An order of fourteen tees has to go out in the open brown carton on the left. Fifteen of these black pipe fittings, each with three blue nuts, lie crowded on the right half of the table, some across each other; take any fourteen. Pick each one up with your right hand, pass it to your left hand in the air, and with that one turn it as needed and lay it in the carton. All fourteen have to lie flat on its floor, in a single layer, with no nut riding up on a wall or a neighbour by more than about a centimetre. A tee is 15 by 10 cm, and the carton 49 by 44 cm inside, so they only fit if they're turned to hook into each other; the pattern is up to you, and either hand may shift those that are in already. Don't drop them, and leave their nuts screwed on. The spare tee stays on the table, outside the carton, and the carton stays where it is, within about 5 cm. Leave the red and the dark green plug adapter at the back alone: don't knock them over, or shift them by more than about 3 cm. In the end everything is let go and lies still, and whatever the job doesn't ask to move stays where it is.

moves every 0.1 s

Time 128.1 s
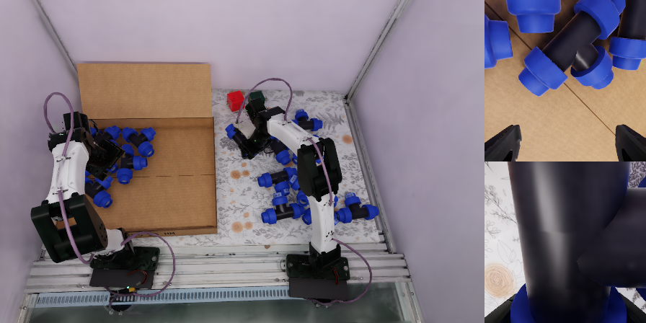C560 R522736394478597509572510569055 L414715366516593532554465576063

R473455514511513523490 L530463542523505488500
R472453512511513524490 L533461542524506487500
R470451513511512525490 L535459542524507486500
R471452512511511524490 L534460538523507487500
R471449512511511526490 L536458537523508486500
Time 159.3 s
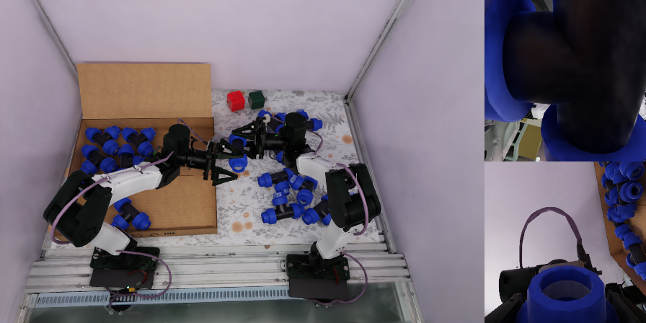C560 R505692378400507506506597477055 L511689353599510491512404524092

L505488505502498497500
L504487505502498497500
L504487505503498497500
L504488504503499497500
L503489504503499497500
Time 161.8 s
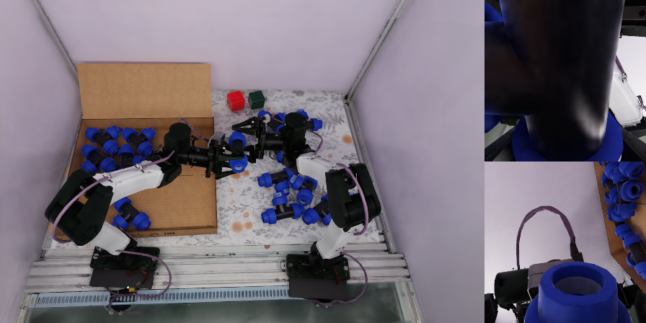C560 R505692378400507505506597477092 L513687354599509493510403523055

L499496499
L499496499
L499496499
R512499499 L484497500
R524498499 L470498502
R531495504499503497500 L462498511501495502490
R533491509499507495500 L458497521502490504490
R526486509499508494500 L466496522502489505490
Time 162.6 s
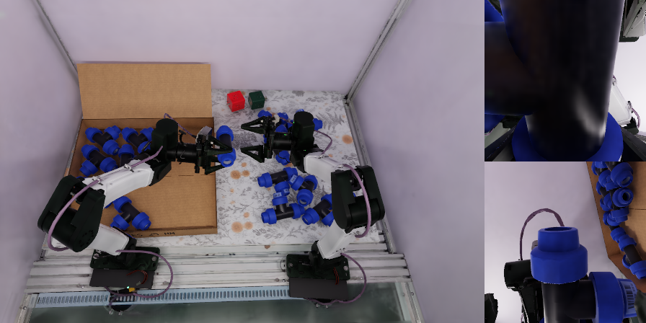C560 R513693380401510510507596474092 L503687360599510501510403523055

R519482511499509493500 L468499524501487508490
R516484514499512491500 L468500528501485509490
R514488514498512491500 L471497527502486508490
R516493512497513489500 L467496527503484509490
R518495512497514487500 L465498526503484511490
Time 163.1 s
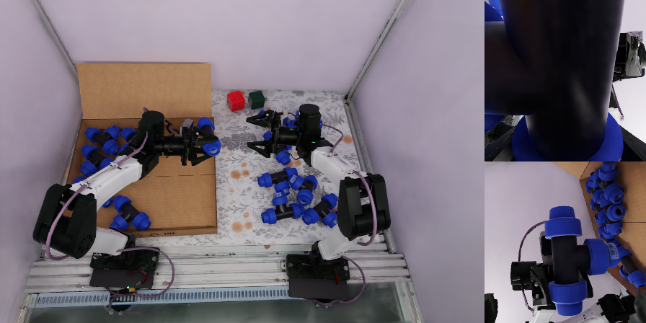C560 R517689383403518517512595471093 L493688369597519516514405527055

R517496510497513488500 L469498522502486510490
R519496507498513486500 L464499521502485512490
R521499504498512485500 L462502519502484513490
R519499503498511486500 L465502515501486512490
R521500500498510485500 L461503514501486513490
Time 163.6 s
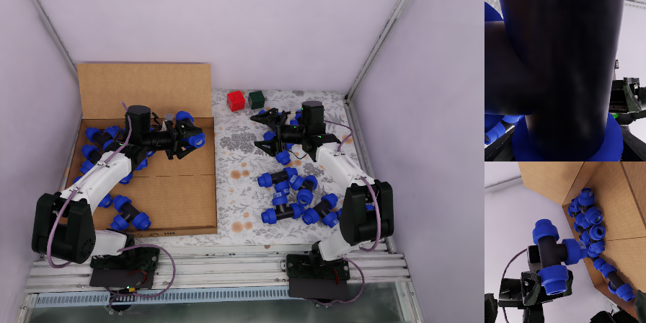C560 R522690386411534529523590464093 L479691378587533536522408532055

R522501498497510484500 L459504513501486514490
R521501498498509486500 L462503510501488513490
R523501495498508485500 L459504507500487514490
R525503492498508484500 L457505504499488515490
R523501493498507485500 L460504502499489514490
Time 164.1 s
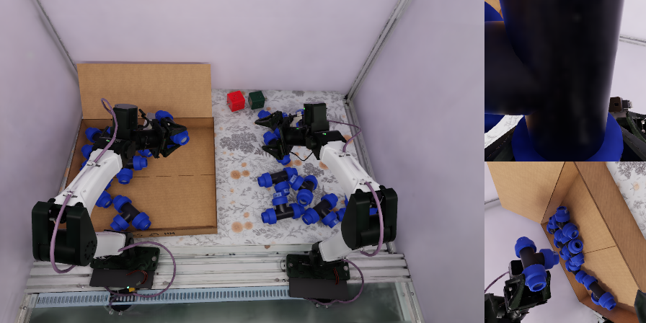C560 R528694384420550533534584457093 L465695382574548548530413539055

R524502490498506483500 L457505499498489515490
R525503488498505483500 L456507496497489516490
R524503488498504484500 L460506494497491515490
R525504485497504483500 L457507491496491515490
R526504484497503482500 L457508487495491516490
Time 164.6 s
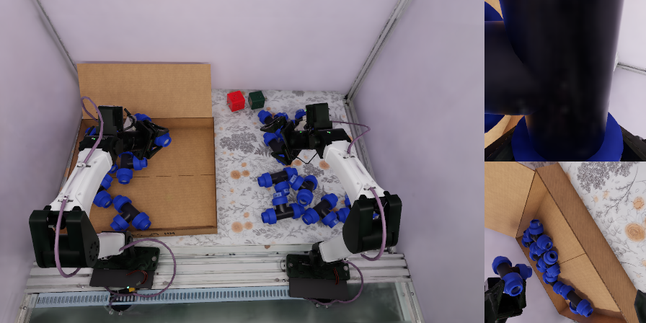C560 R533697381430563533545575453093 L451699382559560554538421548055

R525503484497503483500 L459508486495492515490
R527503482497502483500 L458509482493492516490
R528504481496502483500 L458509479492493516490
R527503481496501484500 L460509478492494515490
R527503480496501483500 L460510474490494516490
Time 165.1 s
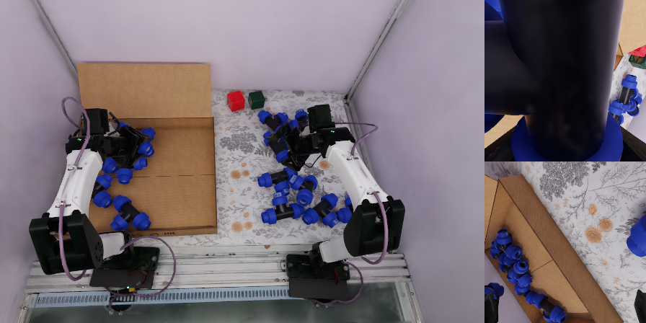C560 R541701375444578530559562448093 L435705376540575553545434560055

R527504478496500483500 L461511470489495516490
R527503478496500483500 L463510470489495515490
R527503477496499483500 L463510466488496515490
R528504476495498483500 L464510463486497514490
R528503477495498483500 L466510462485497514490
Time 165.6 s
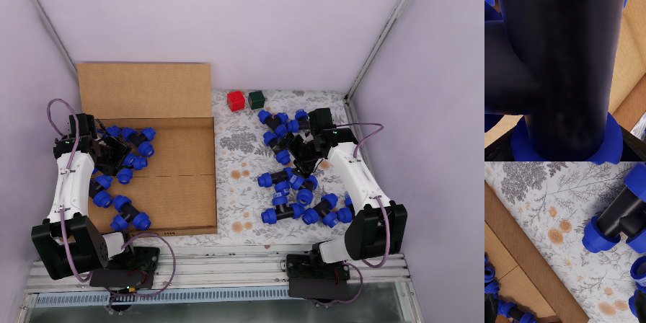C560 R548705368458588523570548446093 L421710367523587544550451571055

R528503476494498483500 L468510458484498513490
R529503475494497483500 L470511455483499512490
R528502475494497484500 L472510454483499511490
R529502474494497484500 L474510451481500511490
R529503473493496484500 L476512448480500510490
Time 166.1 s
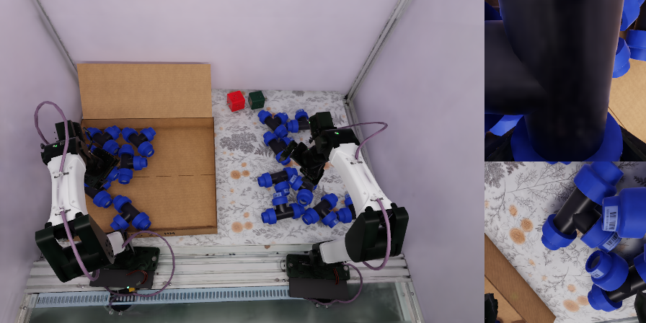C560 R554708362470594516578534447093 L411713356511594531552468579055

R529504473493496484500 L479512447479501508490
R529507471492495483500 L481513443478501507490
R529508470491495484500 L485515441476502505490
R528509470490496484500 L489516442476502504490
R523508474491497487500 L495513451480502502490
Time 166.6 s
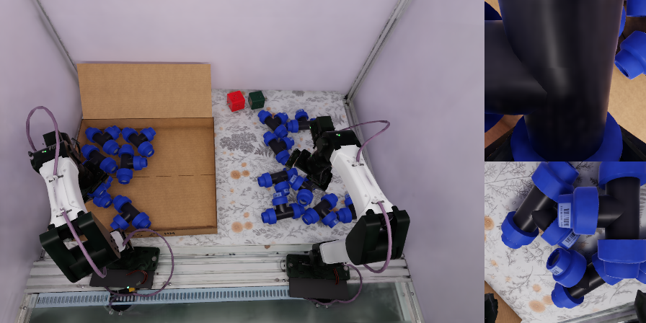C560 R562710355485598509585517451093 L402717341501599512554490584055

R521508476492497489500 L498513456482502501490
R519509478493497490500 L500513461484502500490
R519509479493498491500 L501514462484502499490
R517507481494498491500 L502513464485501499490
R516505483494499492500 L503510468486501498490
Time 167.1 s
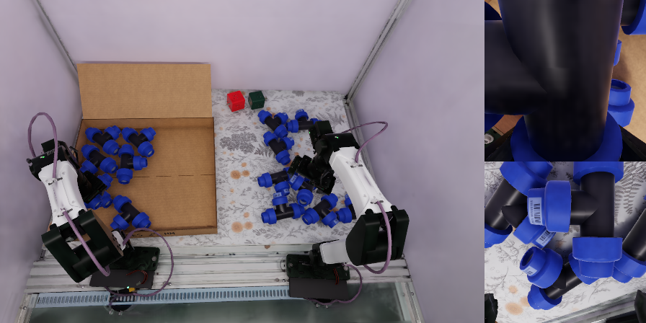C560 R565713352492600504588509454093 L400721334498600501556500583055

R515505483495499493500 L503509470487500498490
R514504483495499493500 L504508471488500498490
R514505483494499493500 L504509471488500498490
R513503484495500493500 L505509471488500498490
R513503485495500494500 L505507473488500498490
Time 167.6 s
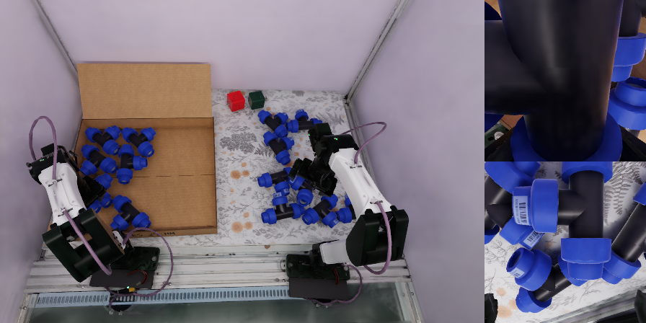C560 R567714350496600502589505455093 L399723330498600496557505582055

R511503486495500495500 L505505476490500498490
R511501487496500495500 L506503479491500497490
R509500488496500496500 L506503480491499497490
R509500488496501496500 L507503480491499497490
R509500488496501496500 L507503481492499497490
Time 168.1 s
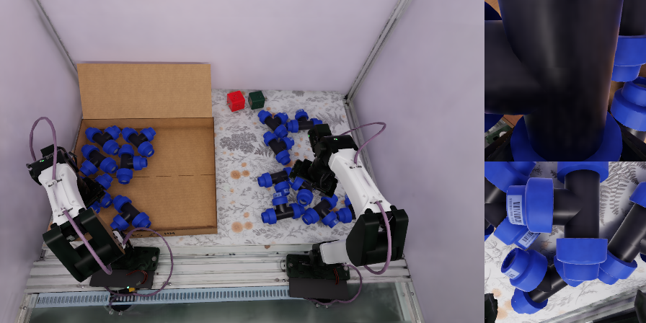C560 R568715350497600501590503456093 L399723329497600494557507582055

R508500489497501496500 L506503483493499497490
R506500491497501497500 L506502486494499497490
R504499495 L504500491496500498490
R502500498 L502500496
hold
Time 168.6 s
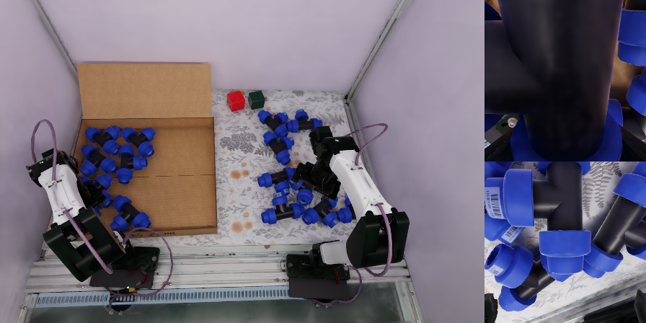C560 R570715347500600498589499455093 L400724325500599488557510582055

hold
R499500502
R499500502
R499500502
R499500502
R499500502
R499500502
R499500502
R498507503501499501494 L500507503
R498513504501498501494 L501514504500502500490
R498521504501498500495 L501521504
R499526503 L500523505
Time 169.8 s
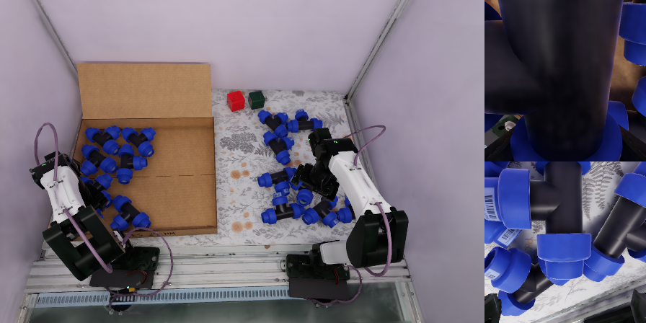C560 R570717347501600498589499455088 L401727324501599487557511581055

R499528503 L498523506
R499527504 L497523507502501502490
R499526505 L497523507503501502490
R499526505 L497522507503501502490
R499519505 L497515507502501502490
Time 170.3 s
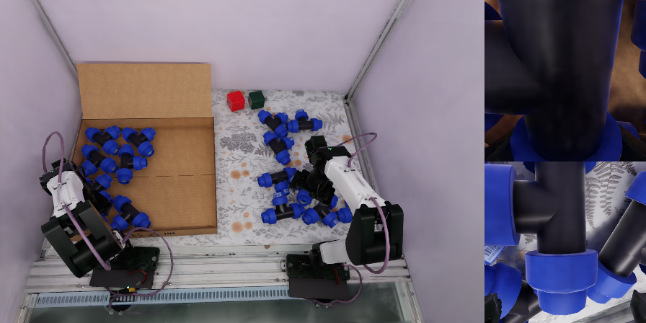C560 R570727346501600497589498455087 L401736323501599486557511581055

R499517505 L496513508502501502490
R499515505 L497512507
R499517503 L498513506
R499514501 L499510504
R499512501 L498509505
